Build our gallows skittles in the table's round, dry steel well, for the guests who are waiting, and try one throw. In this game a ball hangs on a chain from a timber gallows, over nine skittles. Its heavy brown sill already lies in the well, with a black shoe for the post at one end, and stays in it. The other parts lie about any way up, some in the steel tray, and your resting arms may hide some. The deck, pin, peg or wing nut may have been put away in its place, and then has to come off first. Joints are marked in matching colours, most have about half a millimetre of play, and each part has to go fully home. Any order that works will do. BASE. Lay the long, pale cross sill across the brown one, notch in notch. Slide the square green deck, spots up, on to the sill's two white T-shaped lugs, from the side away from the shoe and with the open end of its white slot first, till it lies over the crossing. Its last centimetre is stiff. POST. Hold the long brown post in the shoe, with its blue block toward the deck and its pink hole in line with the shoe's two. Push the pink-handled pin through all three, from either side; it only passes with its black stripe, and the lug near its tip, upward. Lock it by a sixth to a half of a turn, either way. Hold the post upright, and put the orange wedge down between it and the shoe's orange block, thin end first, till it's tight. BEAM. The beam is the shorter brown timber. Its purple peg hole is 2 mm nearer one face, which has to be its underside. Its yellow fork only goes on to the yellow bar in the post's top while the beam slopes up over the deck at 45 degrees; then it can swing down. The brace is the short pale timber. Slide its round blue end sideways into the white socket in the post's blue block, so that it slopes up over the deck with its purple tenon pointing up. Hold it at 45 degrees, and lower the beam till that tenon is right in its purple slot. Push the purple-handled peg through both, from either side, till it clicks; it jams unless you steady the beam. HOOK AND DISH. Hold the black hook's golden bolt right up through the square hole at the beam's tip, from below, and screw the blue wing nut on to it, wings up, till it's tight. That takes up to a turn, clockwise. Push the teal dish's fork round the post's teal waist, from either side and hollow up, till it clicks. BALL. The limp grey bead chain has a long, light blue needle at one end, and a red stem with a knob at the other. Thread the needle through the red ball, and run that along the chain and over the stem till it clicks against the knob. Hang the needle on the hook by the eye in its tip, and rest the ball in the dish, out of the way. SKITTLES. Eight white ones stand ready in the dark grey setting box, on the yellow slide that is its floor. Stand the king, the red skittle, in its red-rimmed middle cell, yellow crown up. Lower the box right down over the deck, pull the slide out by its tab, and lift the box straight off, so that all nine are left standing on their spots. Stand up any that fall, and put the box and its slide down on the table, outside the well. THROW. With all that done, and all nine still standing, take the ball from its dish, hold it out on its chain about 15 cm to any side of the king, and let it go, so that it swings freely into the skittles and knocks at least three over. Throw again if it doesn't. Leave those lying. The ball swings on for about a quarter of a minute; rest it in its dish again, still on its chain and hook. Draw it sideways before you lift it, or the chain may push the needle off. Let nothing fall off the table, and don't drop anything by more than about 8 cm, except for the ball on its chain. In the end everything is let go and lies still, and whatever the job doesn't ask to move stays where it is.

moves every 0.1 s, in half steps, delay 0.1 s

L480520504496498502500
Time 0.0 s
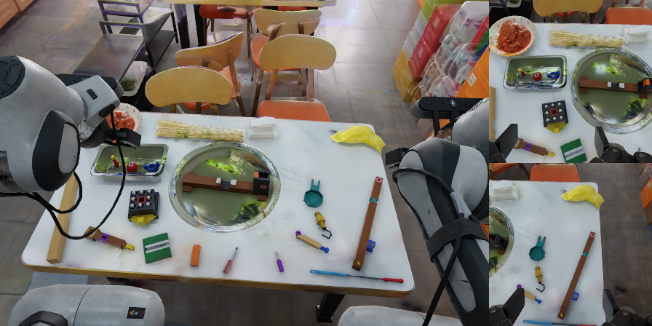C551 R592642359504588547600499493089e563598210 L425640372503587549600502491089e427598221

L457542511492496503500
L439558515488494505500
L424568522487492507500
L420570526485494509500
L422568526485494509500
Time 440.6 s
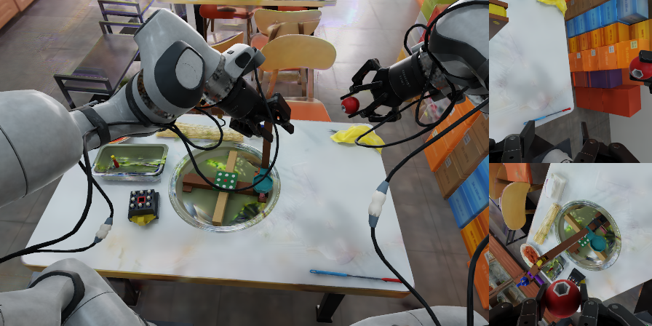C551 R559623387445578531541557429040e580575247 L521632373569573499571433479056e416573269

R506516506529476458490
R500514500520480470490
R495514492513486483490
R493516487507490492490
R495520488506492496490
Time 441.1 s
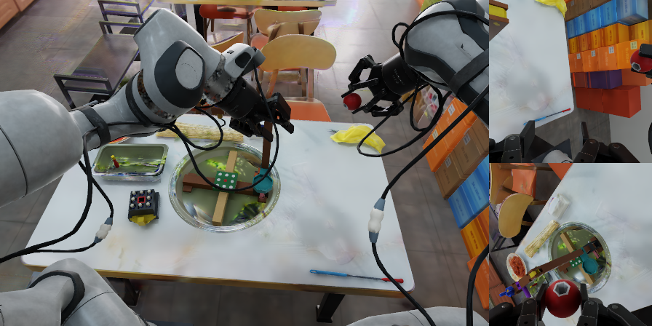C551 R560623390456583536555556438040e579575246 L521632373569572500571433479056e416573269

R493520489504492496490
R491520489504492496490
R491516489502494498490
R492508493
R496502496
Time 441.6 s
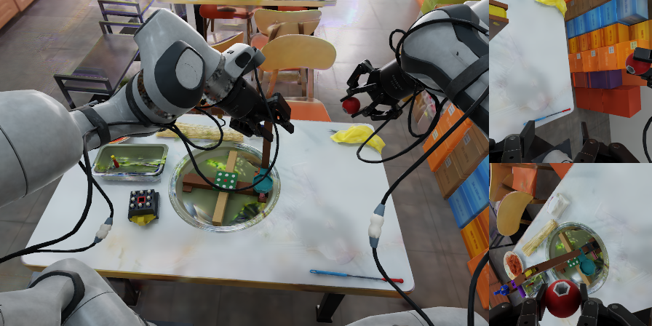C551 R559625388457583536558556441040e578576244 L521632373569572500571433479056e416573269

hold
hold
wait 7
R498498504
hold
hold
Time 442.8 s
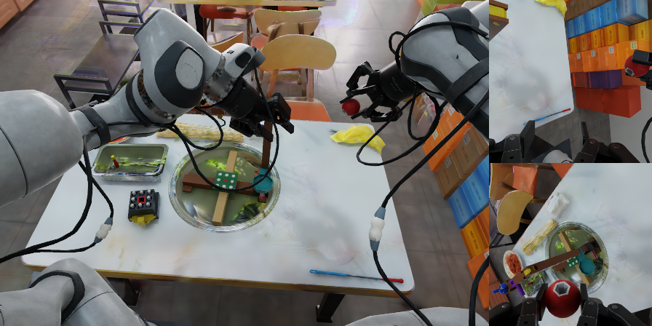C551 R559625388457583536558556441040e578576244 L521632373569572500571433479056e416573269

hold
L498530494494498506500
L499560488487496511500
L497588484483492517500
L501580486485494515500
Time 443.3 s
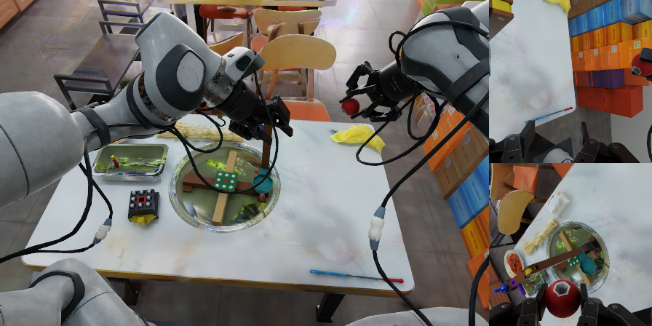C551 R559625388456582536558557441040e578576244 L520639370566575497574435483056e417573270

L501584488483494517500
L497588488482494519500
L495598486480492523500
L495580490484494519500
L493582485482494519500
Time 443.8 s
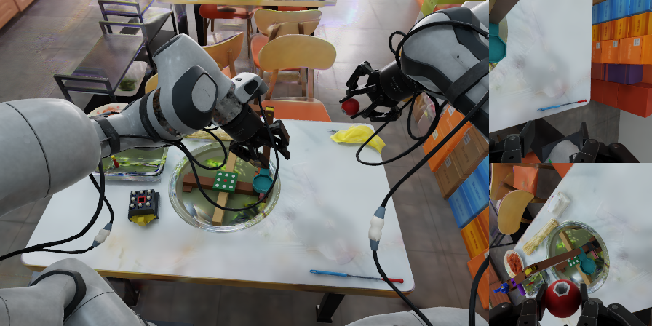C551 R559625388456582536558557441040e578576244 L519652366558581492580441491056e419572272

L489584483482496519500
L484594477480496523500
L485578483482496519500
L484578477482498519500
L482580471480500521500
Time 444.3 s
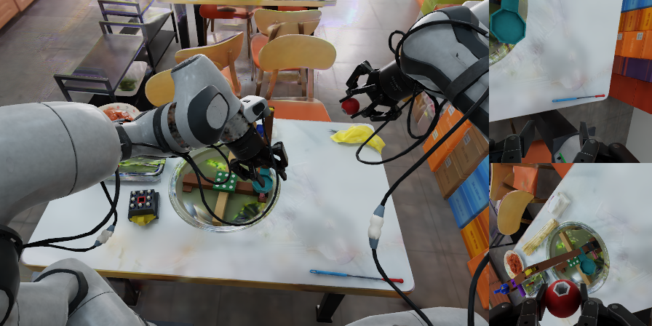C551 R559625389456582536558556441040e578576244 L518665362550585485586449497056e423572275

L477588462478502522500
L480572468480502519500
L481572466480504521500
L479574460478506522500
L478580452476508524500
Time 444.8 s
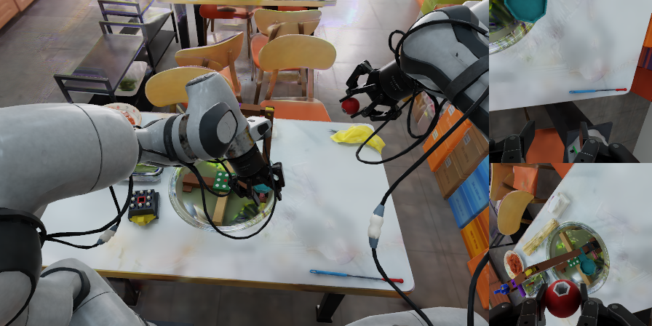C551 R559625389457582536558556441040e578576244 L515678354539589476591460500056e427571279

L483566463480506519500
L487568459478512518500
L488570453476518520500
L490568451476520520500
L500572452476530520479
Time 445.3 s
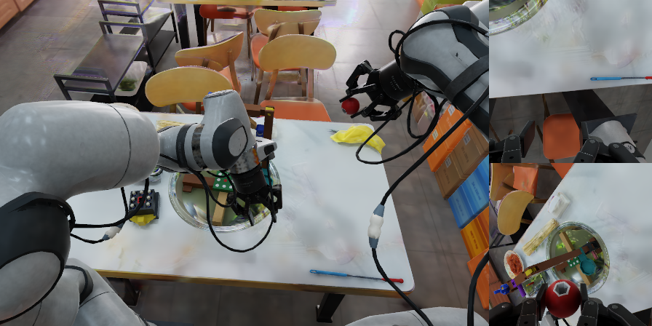C551 R559625389457582536558556441040e578576244 L511690345526589464596471496056e433571285

L510574453474538520479
L523570458475548516480
L535568465475554512495
L544564475477556508500
L551558484479558506500
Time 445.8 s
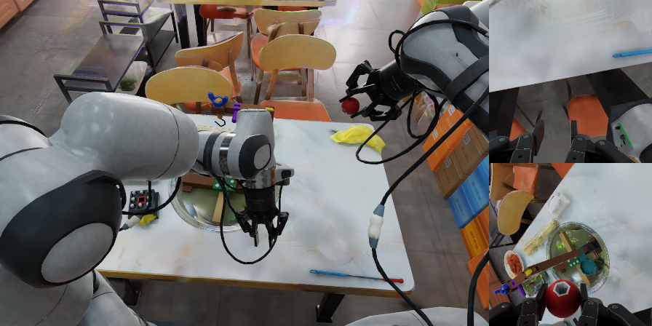C551 R559625389456582536558556441040e578576244 L513701336505587451594480474035e445574296

L557552490482558505500
L563548495482558503500
L566544497484558503500
L568542501484558501500
L574540504486560501500
